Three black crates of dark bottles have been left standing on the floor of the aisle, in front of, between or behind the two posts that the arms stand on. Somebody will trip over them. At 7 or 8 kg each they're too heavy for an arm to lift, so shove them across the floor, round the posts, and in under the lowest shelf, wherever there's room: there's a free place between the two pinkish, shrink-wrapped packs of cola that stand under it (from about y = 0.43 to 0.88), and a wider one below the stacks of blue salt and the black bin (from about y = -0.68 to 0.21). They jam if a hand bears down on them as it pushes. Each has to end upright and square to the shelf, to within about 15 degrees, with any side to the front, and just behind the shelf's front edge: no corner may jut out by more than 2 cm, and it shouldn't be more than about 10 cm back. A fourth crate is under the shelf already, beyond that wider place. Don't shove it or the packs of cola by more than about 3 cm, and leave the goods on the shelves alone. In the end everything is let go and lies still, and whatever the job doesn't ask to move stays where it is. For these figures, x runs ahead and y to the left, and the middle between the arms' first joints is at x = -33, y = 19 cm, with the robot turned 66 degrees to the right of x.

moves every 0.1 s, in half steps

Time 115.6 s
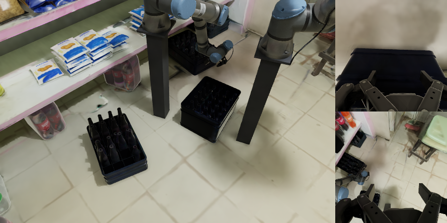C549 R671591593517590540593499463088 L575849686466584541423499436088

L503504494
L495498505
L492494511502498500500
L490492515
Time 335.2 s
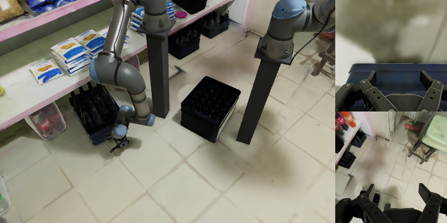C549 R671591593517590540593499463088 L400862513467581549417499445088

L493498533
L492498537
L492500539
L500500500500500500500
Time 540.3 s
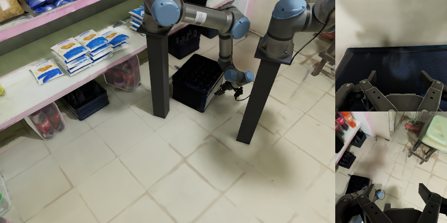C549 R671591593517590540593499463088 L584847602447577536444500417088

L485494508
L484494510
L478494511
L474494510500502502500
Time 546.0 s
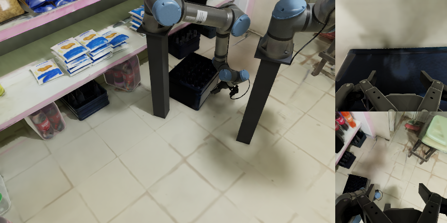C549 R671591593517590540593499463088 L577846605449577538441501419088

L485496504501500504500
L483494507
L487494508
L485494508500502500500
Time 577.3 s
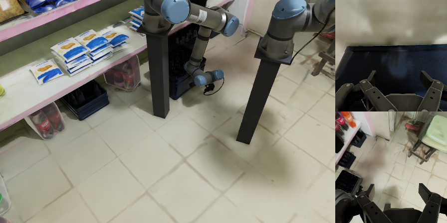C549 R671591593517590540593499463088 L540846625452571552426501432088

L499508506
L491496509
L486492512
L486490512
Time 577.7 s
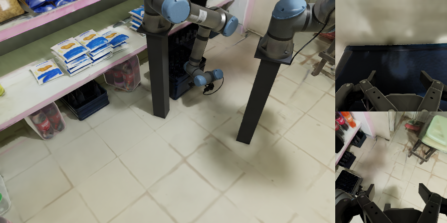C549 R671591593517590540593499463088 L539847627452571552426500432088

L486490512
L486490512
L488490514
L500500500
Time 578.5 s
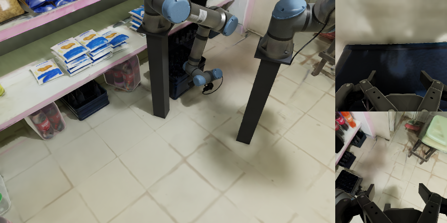C549 R671591593517590540593499463088 L538846627452571552426500432088

hold
L495496505
L491492509
L486490512
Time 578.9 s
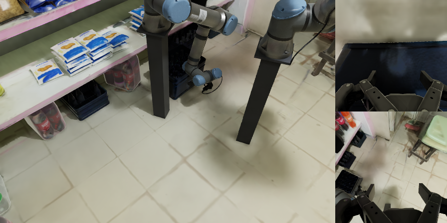C549 R671591593517590540593499463088 L537845627452571552426500432088

L488490512
L488490514
L500500500
L500500500
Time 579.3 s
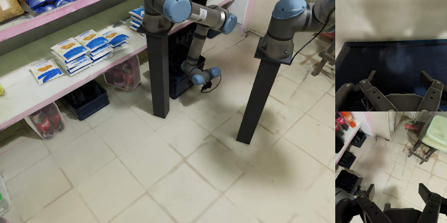C549 R671591593517590540593499463088 L536844628453571552426500432088

L515508482
L511508494
L505504495
hold
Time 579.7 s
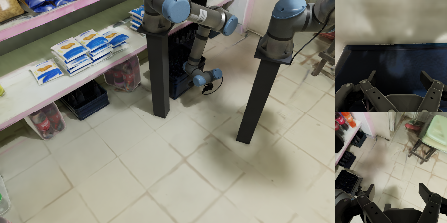C549 R671591593517590540593499463088 L537845626452571552426500432088

L495496503
L491494509
L486490512
L488490514
L486490512
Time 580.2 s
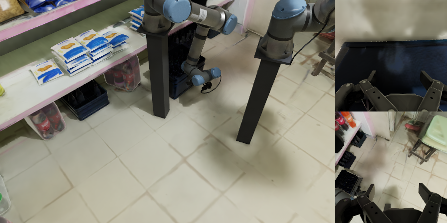C549 R671591593517590540593499463088 L535844628452571552426500432088

L488490514
L488490514
L485488516
L500500500
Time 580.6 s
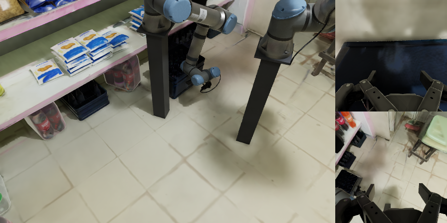C549 R671591593517590540593499463088 L534843629453571552426500432088

L500500500
L510506485
L507502495
L508508503
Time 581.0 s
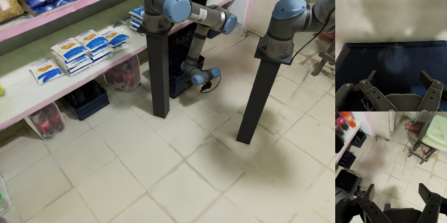C549 R671591593517590540593499463088 L535844628452571552426500432088

L515516510
L517520511498500500500
L505510509
L493500509
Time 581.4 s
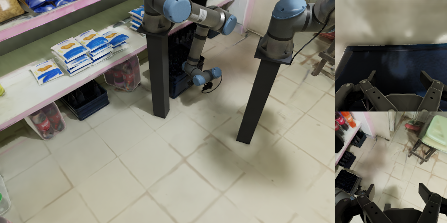C549 R671591593517590540593499463088 L537846629452571552426500432088

L486492512
L484492512
L486490512
L488490512
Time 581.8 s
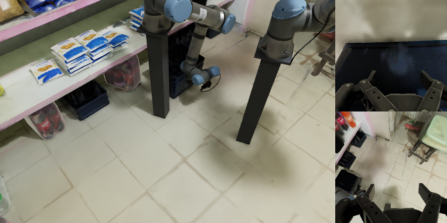C549 R671591593517590540593499463088 L535845631453571551426500432088

L500500500
L500500500
L514508488
L510506498
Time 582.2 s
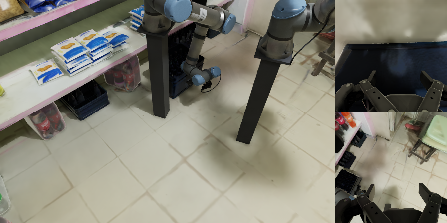C549 R671591593517590540593499463088 L536845630452571552426500432088

L505504495
hold
L493498503
L489494508
L486492512
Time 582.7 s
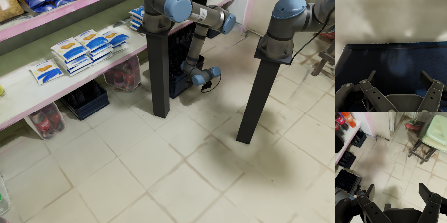C549 R671591593517590540593499463088 L535845630453571552426500432088

L486490512
L486490512
L486490512
L500500500
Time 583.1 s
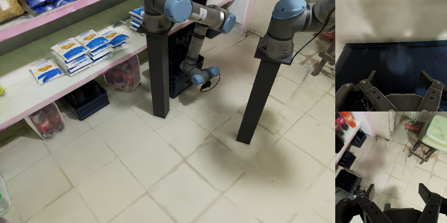C549 R671591593517590540593499463088 L534844631453572551426500432088

L500500500
L512506486
L509504495
hold
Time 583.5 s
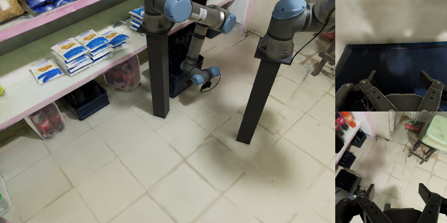C549 R671591593517590540593499463088 L535844630452571552426500432088

L495496505
L491494509
L488490512
L488490512
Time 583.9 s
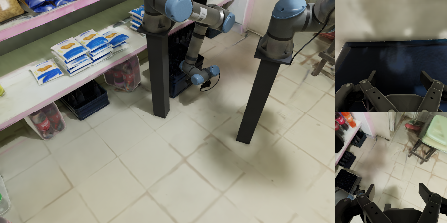C549 R671591593517590540593499463088 L533843632452571551426500432088

L488490514
L490490515
L485488518
L500500500
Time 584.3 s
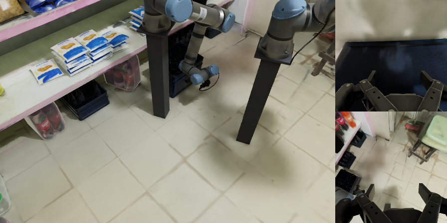C549 R671591593517590540593499463088 L532843632453572551426500432088

L500500500
L517510480
L513506492
L505504495
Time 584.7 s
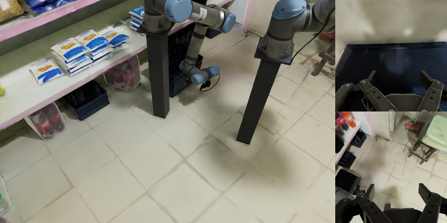C549 R671591593517590540593499463088 L534843631452571552426500432088

L506512503
L509522505
L508524503
L499510506
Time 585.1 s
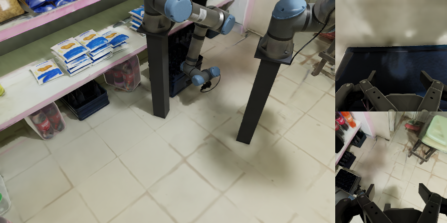C549 R671591593517590540593499463088 L535847632452571552426500432088

L491498509
L488492512
L486490512
L488490512
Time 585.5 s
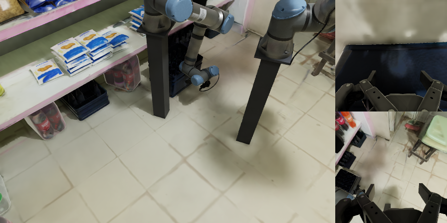C549 R671591593517590540593499463088 L533846633452571551426500432088

L488490514
L490490515
L490490515
L490490513
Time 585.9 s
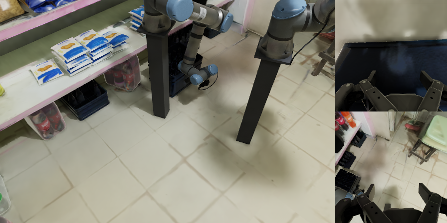C549 R671591593517590540593499463088 L532845634453572551426499433088

L500500500
L500500500500500500500
hold
L503502494
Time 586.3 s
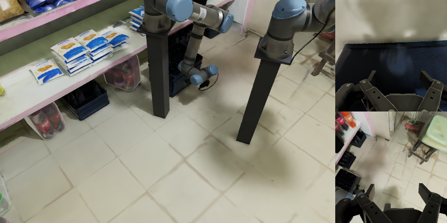C549 R671591593517590540593499463088 L532845633453572551426499433088

hold
L497496506
L492492511504500501500
L488490514
L488490514
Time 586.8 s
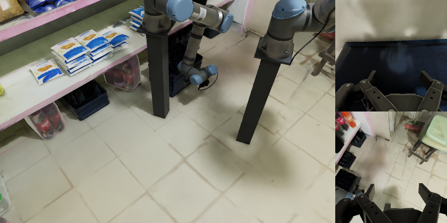C549 R671591593517590540593499463088 L531844634453571552426500433088

L500500500
L500500500500500500500
L513508484
L511506494
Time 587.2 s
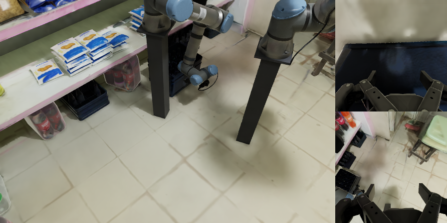C549 R671591593517590540593499463088 L531844633453571552426500433088

L507502497
L497496506
L490492511
L488490514502498500500
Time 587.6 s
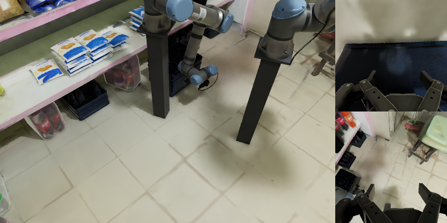C549 R671591593517590540593499463088 L531844634453571552426500433088

L490490515
L490490515
L490488515
L487486518
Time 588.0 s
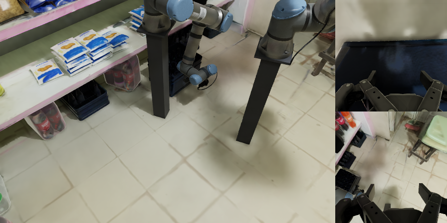C549 R671591593517590540593499463088 L530843634453571552426500432088

L500500500
hold
L515510482
L510506489
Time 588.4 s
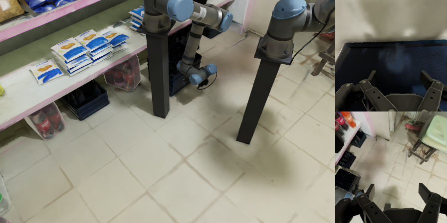C549 R671591593517590540593499463088 L530843634453571552427500432088

L507506491
L493498505
L491494509
L488490512
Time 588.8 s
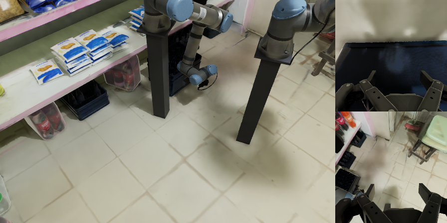C549 R671591593517590540593499463088 L530843634452571552427500432088

L488490512
L490490515
L490490515
L489488517
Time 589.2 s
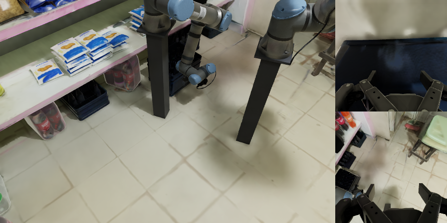C549 R671591593517590540593499463088 L528842636453571552426500432088

L487486518
L489488519
L500500500
L500500500500500500500
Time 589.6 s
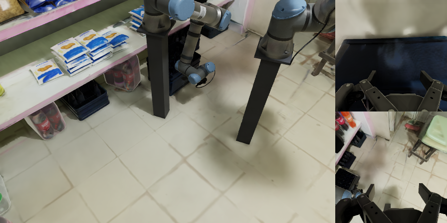C549 R671591593517590540593499463088 L527841637452571552427500432088

L513510480
L506506489
L507504497
hold
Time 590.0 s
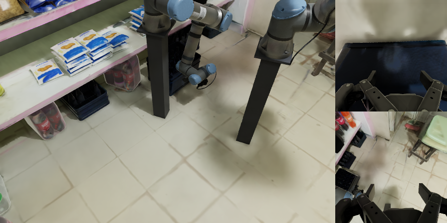C549 R671591593517590540593499463088 L529842635453571552426500432088

L507510505
L511518508
L517526511
L515524510502500502500
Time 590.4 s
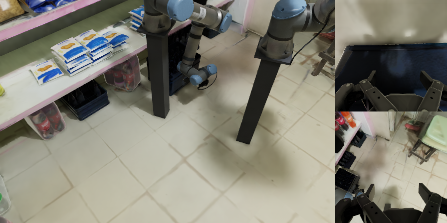C549 R671591593517590540593499463088 L531846636453571552426500432088

L504512511
L494498511
L488490512
L488490512
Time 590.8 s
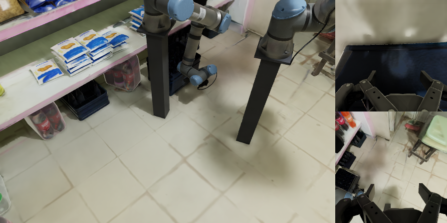C549 R671591593517590540593499463088 L530846638452571552426500432088

L490490515
L490490515
L492488515500498500500
L489488517
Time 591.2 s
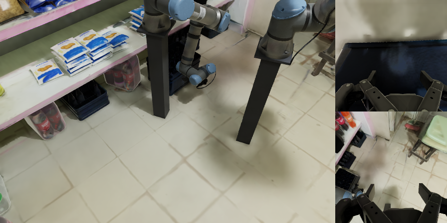C549 R671591593517590540593499463088 L529845639452571552426500432088

L500500500500500500500
hold
L509506491
L505502497
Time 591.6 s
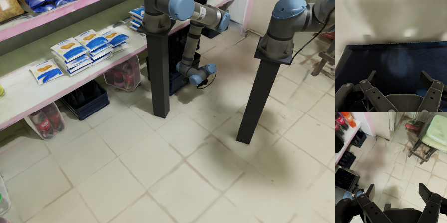C549 R671591593517590540593499463088 L529845638452571552426499433088

L500498502
L493494509504498501500
L488490514
L488490514
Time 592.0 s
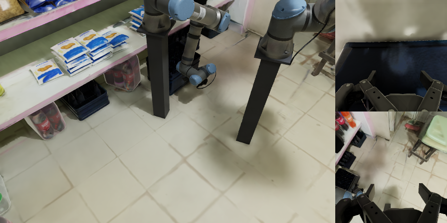C549 R671591593517590540593499463088 L528844640452570552427500432088

L488490514
L488490514
L485488518
L500500500500500500500
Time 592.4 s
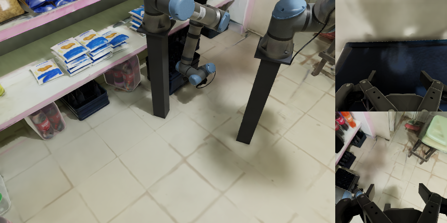C549 R671591593517590540593499463088 L527844641452570552427500432088

L500500500
L517510480
L508506489
L505504497
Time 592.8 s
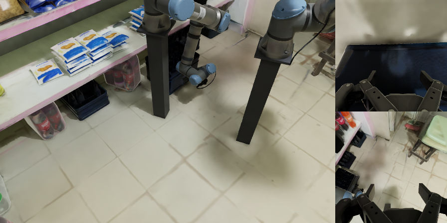C549 R671591593517590540593499463088 L528845639452571552426500432088

L495496505
L491494509
L488490512
L490490515
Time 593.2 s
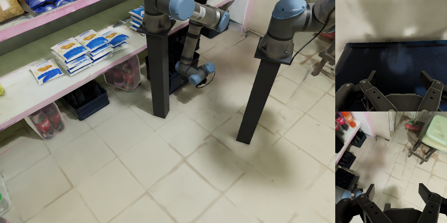C549 R671591593517590540593499463088 L527844640452571552427500432088

L490490515
L490488515
L492488515
L500500500
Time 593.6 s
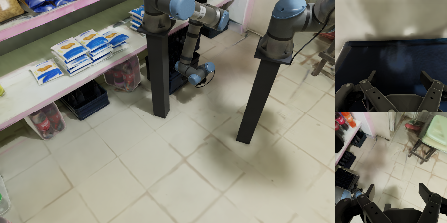C549 R671591593517590540593499463088 L526843641452571552426500432088

L500500500
L515510484
L509504493
L505504495
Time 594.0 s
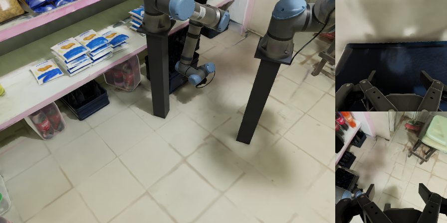C549 R671591593517590540593499463088 L527844640452571552426500432088

hold
L502512500
L506522501
L506524501
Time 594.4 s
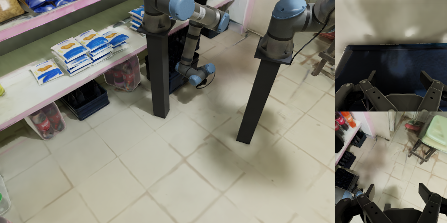C549 R671591593517590540593499463088 L528846640452571552427500432088

L497508504
L491496509
L488490512
L490490515
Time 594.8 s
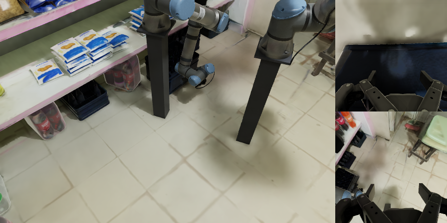C549 R671591593517590540593499463088 L526846641452571552427500432088

L490490515
L490490515498498500500
L492490515
L489486519
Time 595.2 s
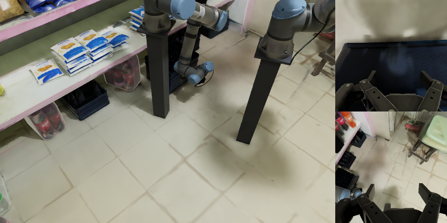C549 R671591593517590540593499463088 L525845642452572551427499432088

L500500500500500500500
L500500500
L517510480
L512508488
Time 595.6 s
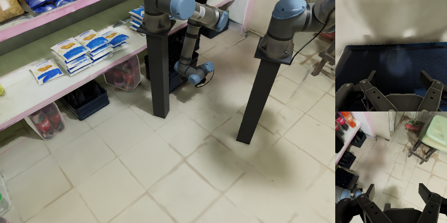C549 R671591593517590540593499463088 L526845641452572551427499432088

L505502497
L493496503502500500500
L491492509
L488490512
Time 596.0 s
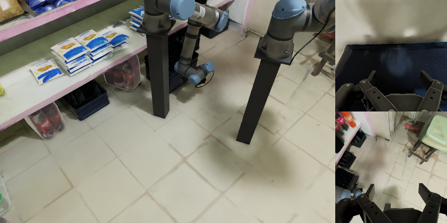C549 R671591593517590540593499463088 L526845641452571551427500432088

L488490512502500502500
L490490515
L491490517
L490490515
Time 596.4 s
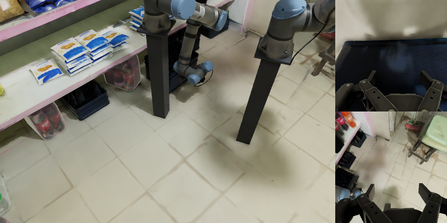C549 R671591593517590540593499463088 L524843643452571552427500432088

L500500500
L500500500
L513508484
L511504492
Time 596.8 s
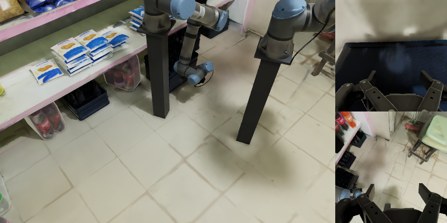C549 R671591593517590540593499463088 L525844642452570552427500432088

L505502497
L495496503
L493492509
L488490512
